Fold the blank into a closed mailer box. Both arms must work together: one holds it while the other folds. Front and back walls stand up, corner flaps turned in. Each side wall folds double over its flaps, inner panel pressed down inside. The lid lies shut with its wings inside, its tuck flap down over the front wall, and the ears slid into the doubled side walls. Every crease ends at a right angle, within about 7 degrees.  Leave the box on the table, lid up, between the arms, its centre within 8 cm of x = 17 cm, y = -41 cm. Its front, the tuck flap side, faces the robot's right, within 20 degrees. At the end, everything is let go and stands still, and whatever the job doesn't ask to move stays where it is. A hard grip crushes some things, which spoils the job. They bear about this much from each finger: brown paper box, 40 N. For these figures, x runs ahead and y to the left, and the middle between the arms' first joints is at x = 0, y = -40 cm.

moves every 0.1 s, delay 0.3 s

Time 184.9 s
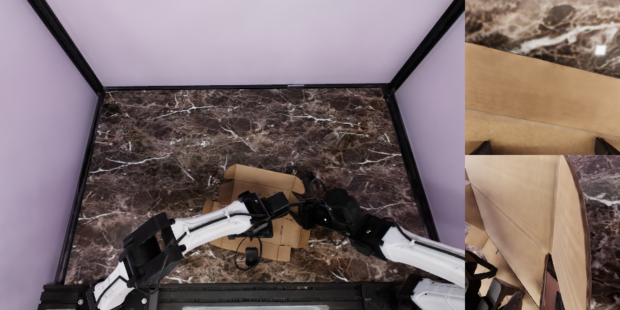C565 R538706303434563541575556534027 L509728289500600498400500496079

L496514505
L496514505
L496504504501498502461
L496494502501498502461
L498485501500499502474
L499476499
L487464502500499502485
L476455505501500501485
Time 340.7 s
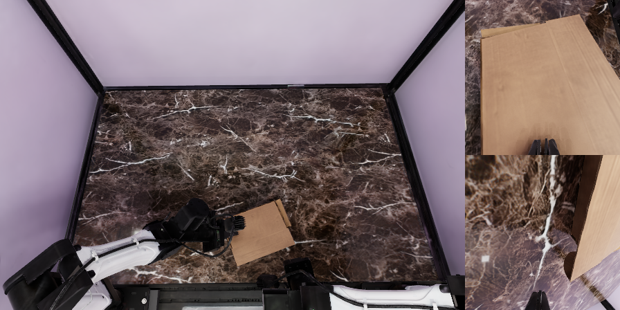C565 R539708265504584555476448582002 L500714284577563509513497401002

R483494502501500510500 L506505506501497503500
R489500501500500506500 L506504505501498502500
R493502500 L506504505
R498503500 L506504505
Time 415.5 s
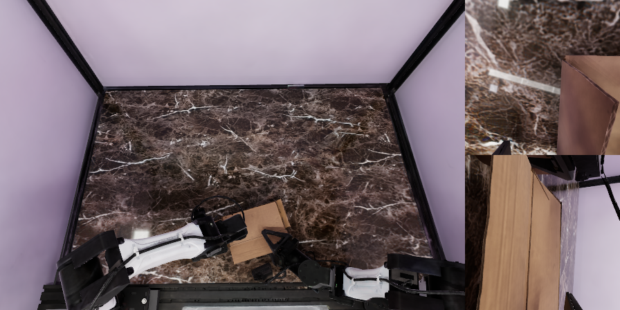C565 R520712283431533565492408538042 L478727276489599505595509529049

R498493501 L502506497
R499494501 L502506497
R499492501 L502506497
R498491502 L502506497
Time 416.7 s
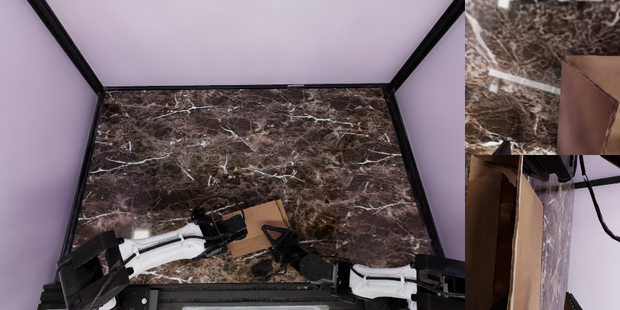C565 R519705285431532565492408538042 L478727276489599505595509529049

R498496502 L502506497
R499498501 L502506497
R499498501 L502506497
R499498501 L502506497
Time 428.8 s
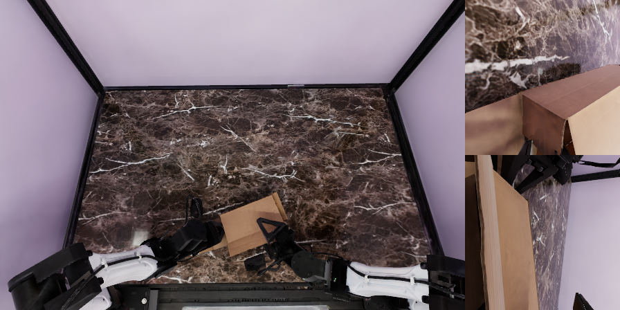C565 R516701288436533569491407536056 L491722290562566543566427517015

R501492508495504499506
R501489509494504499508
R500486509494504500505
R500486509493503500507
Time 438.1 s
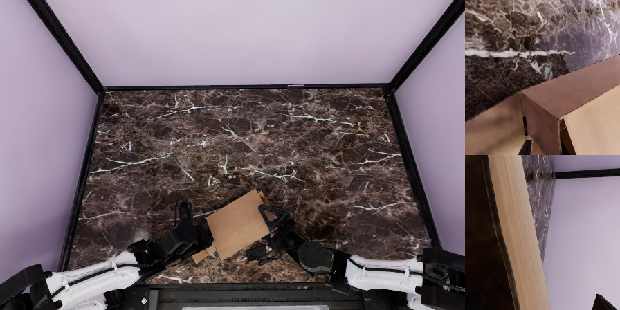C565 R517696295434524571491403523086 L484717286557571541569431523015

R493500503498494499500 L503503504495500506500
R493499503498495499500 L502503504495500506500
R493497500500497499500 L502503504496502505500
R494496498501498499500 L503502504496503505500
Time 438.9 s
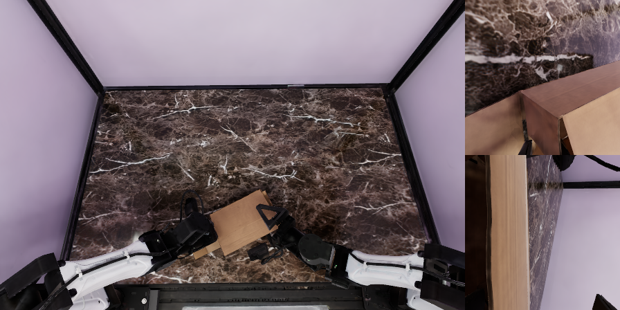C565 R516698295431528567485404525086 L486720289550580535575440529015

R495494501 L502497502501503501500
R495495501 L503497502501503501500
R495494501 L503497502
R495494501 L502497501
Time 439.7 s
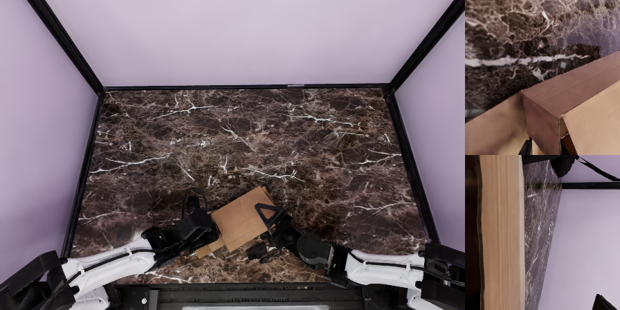C565 R515697296431527567485404524086 L487719289549580533577442527015

hold
hold
hold
hold
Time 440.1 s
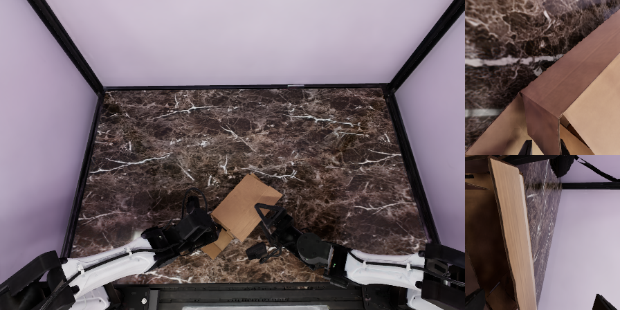C565 R515697296431527567485404524086 L486720289549581533577442527015

hold
hold
hold
R514499506 L499500500500499500521
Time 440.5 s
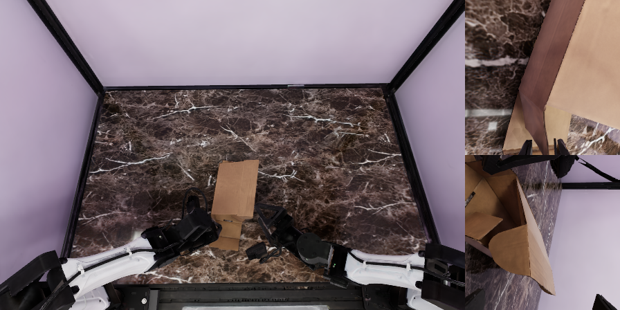C565 R515697296431527567485404524086 L487719289549580533577442526015

R528499512 L499500500500499500521
R528501514501495501460 L499500500500499500514
R521501514503491503460
R507500510504485505460 L495491496
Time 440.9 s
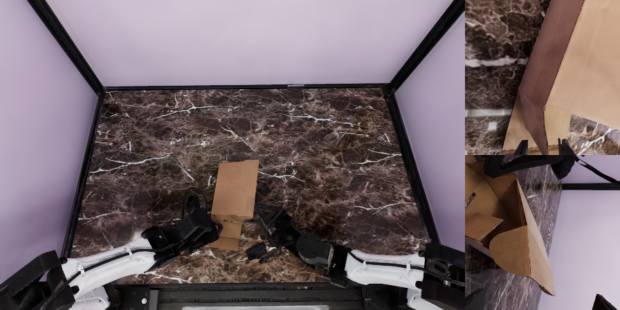C565 R516698296429528565484404524086 L487719289549580533577442526035

R499501505504481506460 L490482493
R498505503504480506464 L485474490
R499506502504479506481 L482470488
R499505500505478506500 L485480490504499506500
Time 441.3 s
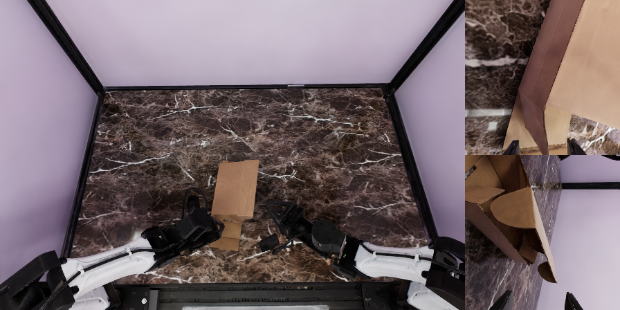C565 R522698302425526561485404522025 L486718289550580533577442526035

R499503500505478506500 L489490492509498511500
R499501500505478507500 L492496496515497516500
R498499500506478507500 L494497497518497517500
R496497502506478508500 L493494502521495517500
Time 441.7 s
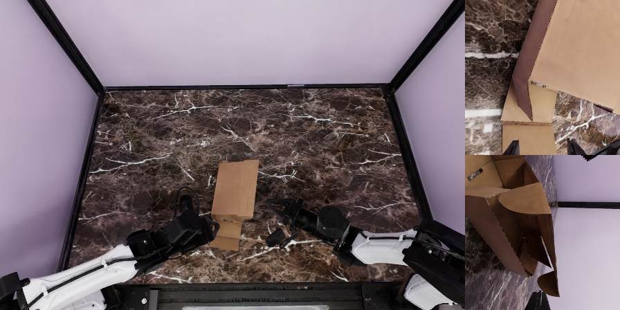C565 R523702305415522548485403518002 L483708287550578537576440524035

R496495503507478508500 L492492506523494517500
R495497503506479507500 L491493506523493518500
R495499503506480506500 L490494506524493519500
R495502503505480506500 L490498507525493520500
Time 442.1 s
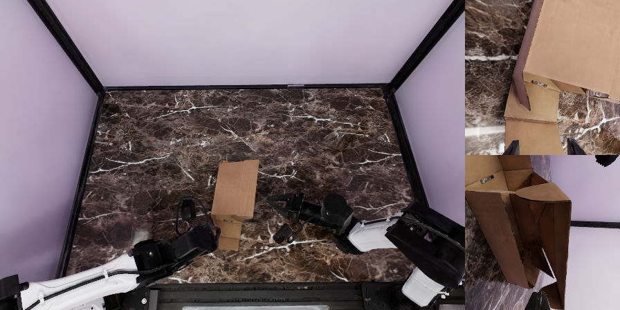C565 R523704308407517533487402513002 L484707284541576550584447513035

R496504503505481505500 L490501507527493520500
R497506503504481505500 L490504507528493520500
R498507503504482504500 L490503507529493519500
R498507500503486503500 L493500507530493518500
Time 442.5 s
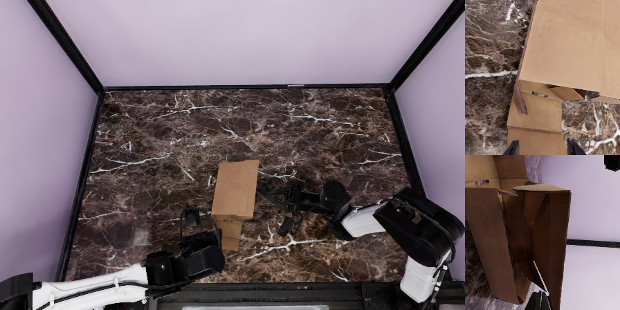C565 R521704312402510517491401507002 L485706284528570566591459505035

R499508497501491502500 L495497507531493516500
R499510495500495501500 L497496507525494511500
R499510497 L496496506520495507500
R499511500 L495496506515496503500
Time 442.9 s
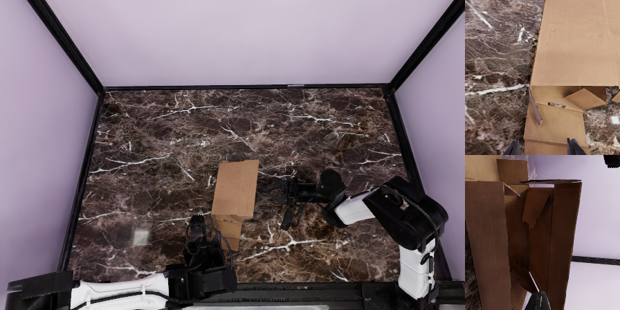C565 R520706314400506505494400503002 L483711284514558581598478499035

R498510500 L496498504513497502500
R499508500 L496502502511497503500
R499506499 L495505501510498504500
R500505499 L494504501508498504500
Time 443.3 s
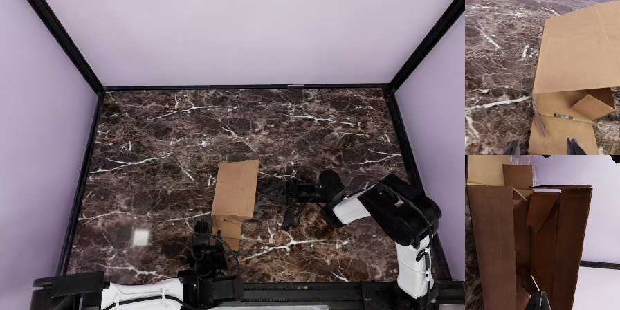C565 R519708313400505503495400502002 L484711285509548587599483499035

R500505499 L494501501507498503500
R500505499 L493498500506499503500
R500505499 L493499500506499503500
R500505498 L493499500506499503500
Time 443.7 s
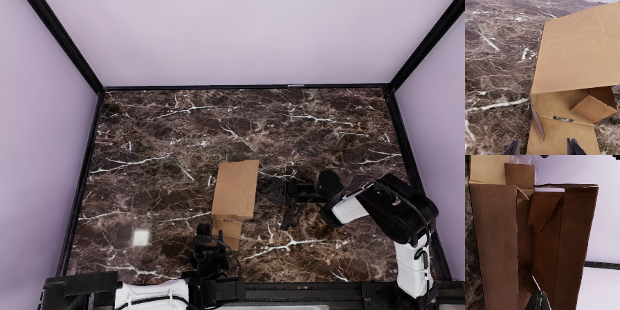C565 R519708313400505503495400501002 L484713286508545589599484499035

R500503498 L493499500506499503500
L493500500505499504500
L493502500503499503500
L493502500
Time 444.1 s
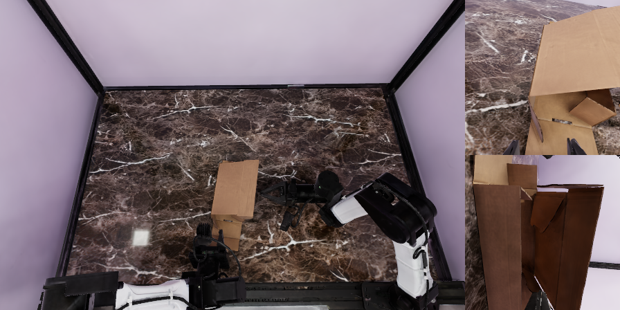C565 R519709313400505503495400502002 L484712286508542590599484499035

L495502500
L497501499
hold
hold
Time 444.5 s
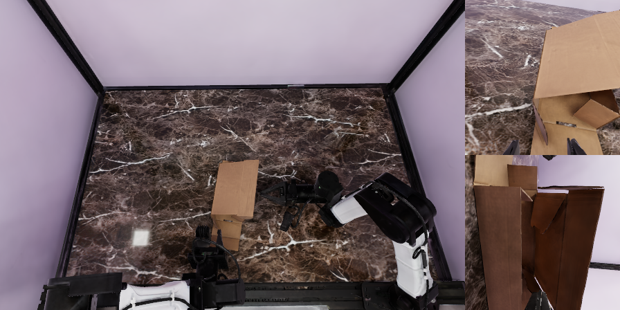C565 R519709313400505503495400502002 L482713286506539592599486499035

hold
hold
R491501502 L500507506498500501500
R482501503 L500513512
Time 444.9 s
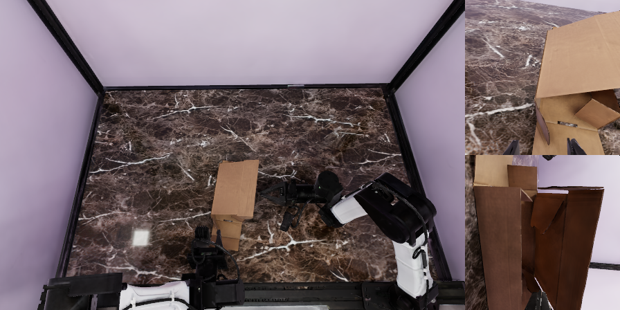C565 R519709313400505503495400502002 L482713286506539592599486500035

R474500505 L501516515
R472501508 L502517517
R475503510498503498500 L507513515497502499500
R479505512497504497500 L509511514497502498500
R481506512497504497500 L510511513497503498500
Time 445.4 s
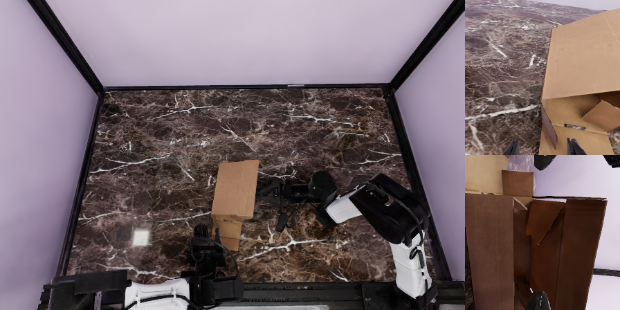C565 R513708312400503498497400500002 L481716289504539592599488501035

R481506512497504497500 L509513513497503499500
R480507511497504497500 L507511510497503499500
R480507511497504497500 L507507506497503499500
R486506510497505497500 L507503503497503498470
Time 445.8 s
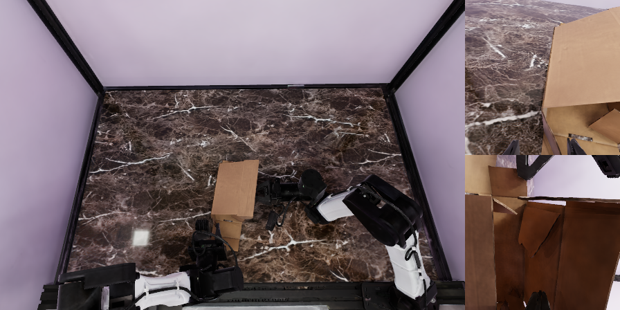C565 R506708313400503498497400500002 L481718292504539592599488501035

R493506509497505497500 L506503502497502498470
R499505509498505497500 L504503502497502499481
R500505509498504497500 L503503502498502499500
R500503508498504498500 L501503502
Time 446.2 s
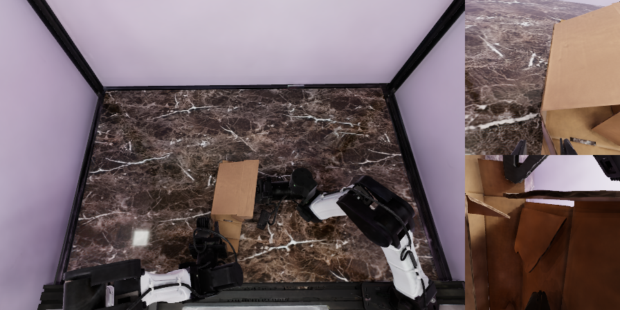C565 R501708314400504498496400501002 L482719293504540592599488501002

R500502508499504498500 L500503501
R500501507500503499500 L499503501
R500500505 L498503501
R500498504 L498503501
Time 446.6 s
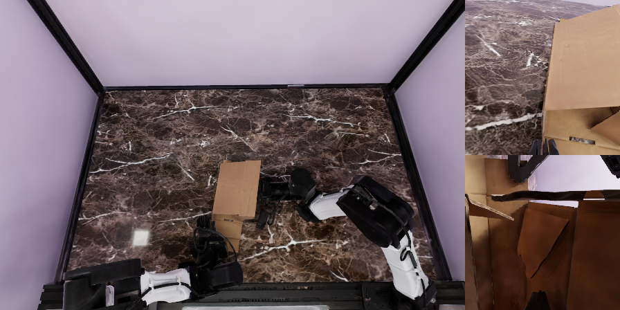C565 R501710314400506500494400503002 L482720294505540592599487500002

R500498502 L498503501
R501499501 L498503501
L498503501
L498503501
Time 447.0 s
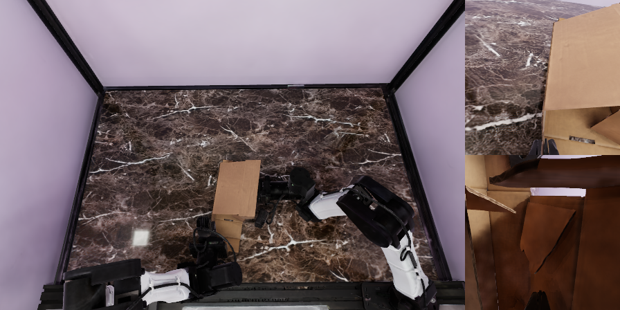C565 R501710316400507502493400503002 L482720294506539592599486499002

L498503500
L499503499
L499502499
L499502499
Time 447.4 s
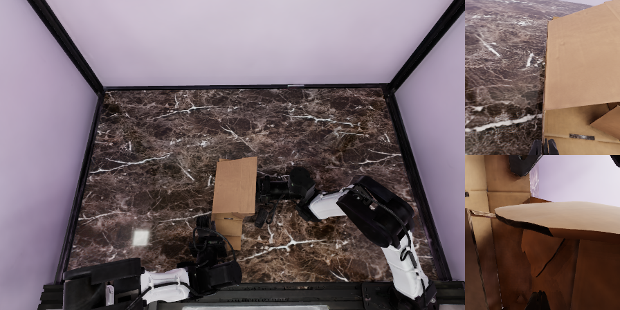C565 R501710316400507502493400503002 L482720294506540592599486500002

L499502499
hold
hold
hold
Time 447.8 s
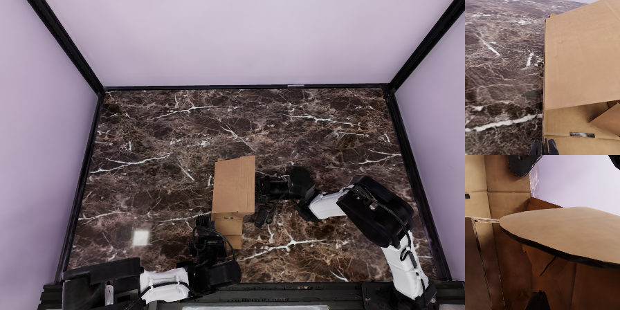C565 R501710316400507502493400503002 L482720294506540591599486499002

hold
hold
hold
hold
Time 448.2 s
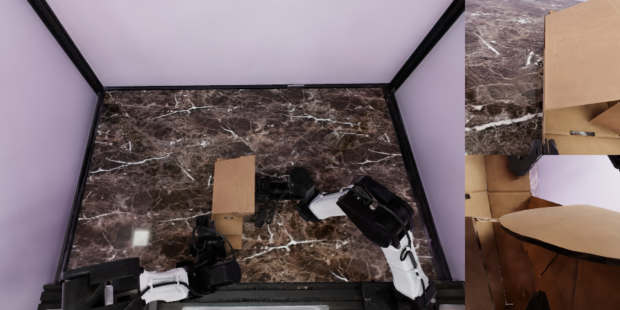C565 R501710316400507502493400503002 L482720294507541591599486499002

hold
hold
hold
hold
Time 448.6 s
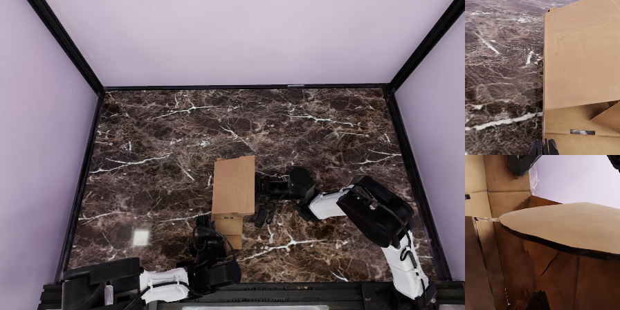C565 R501710316400506502494400502002 L482720294507541591599486499002

R500499503500497500500
R500499506500495500500 L501499500500500502500
R499499508499492500500
R500502510498490499500 L501499500500500504500
R500506504497491497500 L502499500500500504500
R499507498496493496500 L502500500500500505500
R497505494495495495500 L502499500501500505500
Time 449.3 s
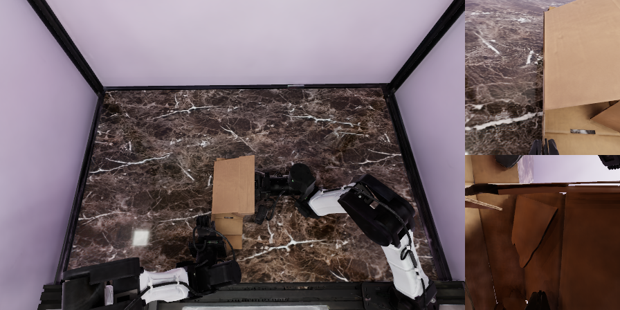C565 R500706319400503498497400499002 L482720294506541591599487499002

R497502495496496495500 L502499500501500505500
R495497496497497496500 L502500500501500504500
R494491496498497497500 L502500500502499503500
R492486496499497498500 L502500500
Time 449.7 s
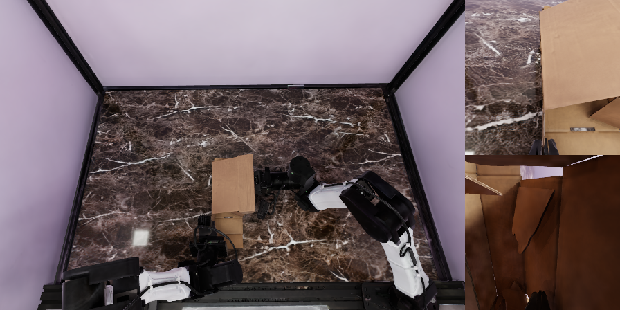C565 R501708320400506495494400501002 L482720294505542590600490499002

R491481496499497498500 L502500501
R489478496500498498500
R489477496
R488478497498499498500
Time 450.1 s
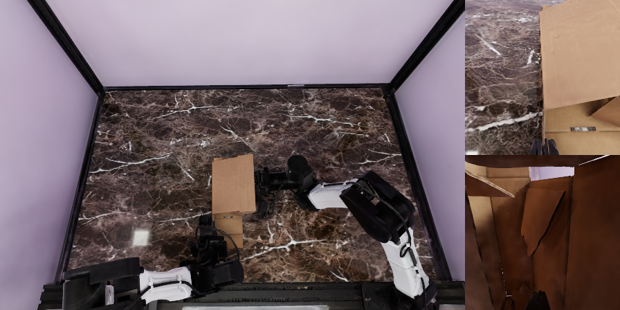C565 R500709320401509494491400503002 L482720294503542591600493499002

R488479498495500497500
R488479498490502496500
R487478498485504495500
R487478498480506495500
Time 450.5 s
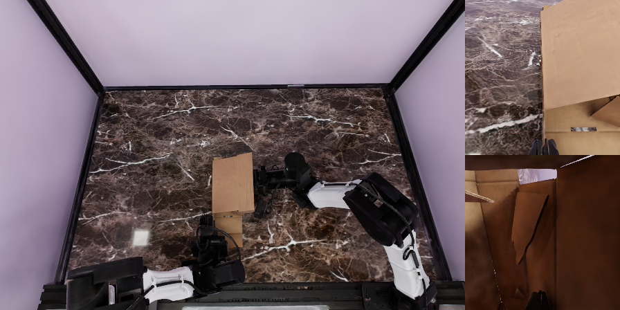C565 R498706320401511493489401504002 L482720294502541591600494500002

R487479499477507495500
R490482499482506496500
R493485499487504497500
R495486499492502499500
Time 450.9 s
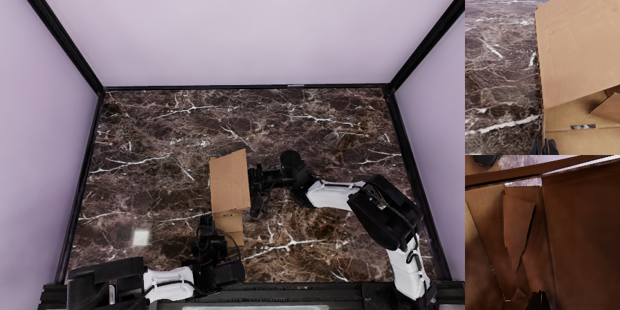C565 R495704320401515496485403517002 L482720294502541591600494500002

R496486499495501499500
R496485499496501500500
R496485499
R496485499
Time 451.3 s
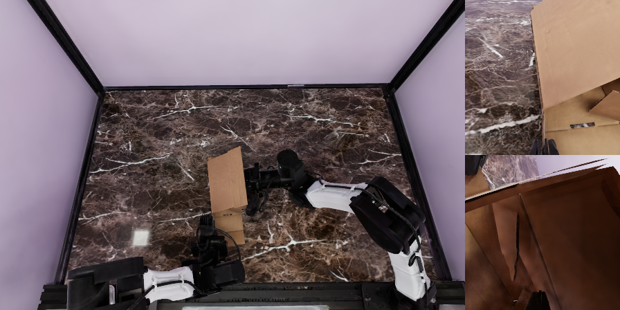C565 R494703320401517497483405525002 L482720294502541591600495500002

R497489498
R499494499
hold
hold
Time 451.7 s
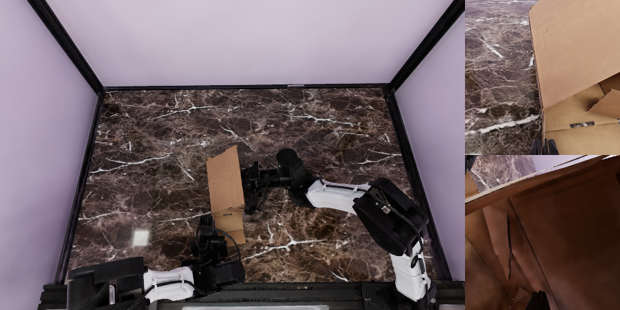C565 R493700320402517498483406528002 L482720294502541591600495500002

hold
hold
hold
hold
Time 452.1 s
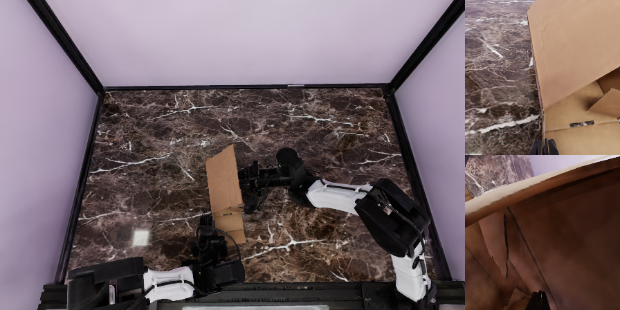C565 R493699320401517498483406529002 L482721294502541591600494500002

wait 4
R500502500 L501500499498501500500
R500503501 L501500499496501500500
R500503501 L501500499495500501500
R500504502 L502499500494500500500
R499505503 L502498500493500501500
R499506503 L501497500493500500500
R498506504497499501500 L501496501494500499500
R497508504493497502500 L501495502496500499500
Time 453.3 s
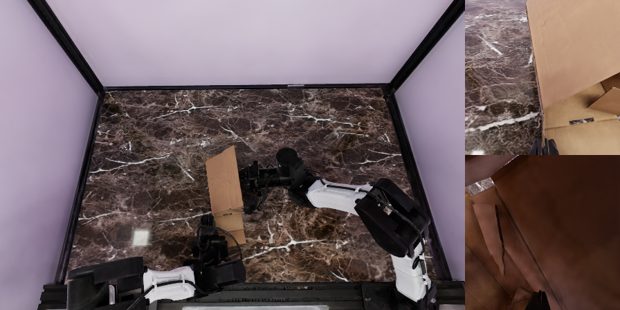C565 R493699320401517498483406529002 L482721294502544590600496500001

R496510505490497503500 L501495503
R496514504487496503500 L501494503
R496515500483496501500 L501494504
R496511500480496500500 L501494504
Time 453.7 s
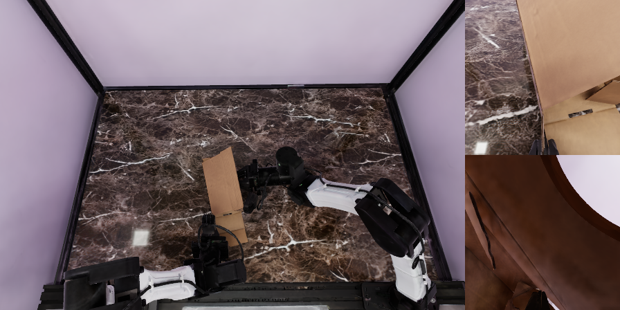C565 R492697320401514496485406530002 L482722293502549587600498499002

R495507499479498499500 L501494504
R494505499478501499500 L501494503
R494509498477503498500 L501494503503499499500
R494510499476505497500 L501495503503499499500
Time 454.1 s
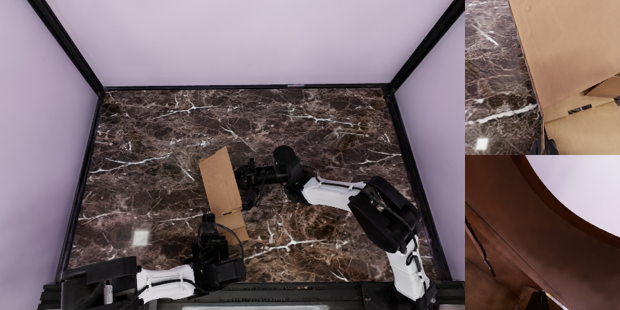C565 R490697320401511492486410542002 L482722293502551586600497499001

R493509499477506497500 L501495502503499499500
R491508498477507496500 L501495502503499499500
R490507498478508495500 L501495502503499499500
R490506499478508495500 L501495502
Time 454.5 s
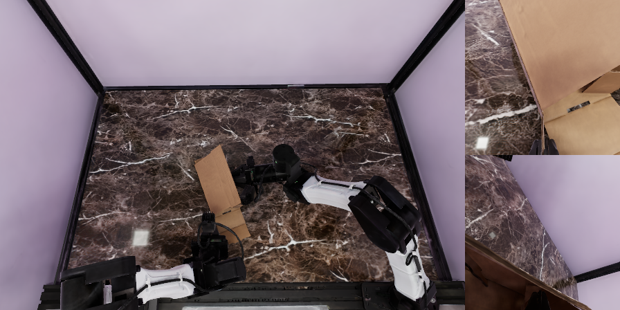C565 R489696320401511492486421559002 L482722293502551586600497499001

R493505501483507495500 L500496502
R496503502488505497500 L500496502
R498501504493504498500 L501497501
R499499504496503499500 L501498501
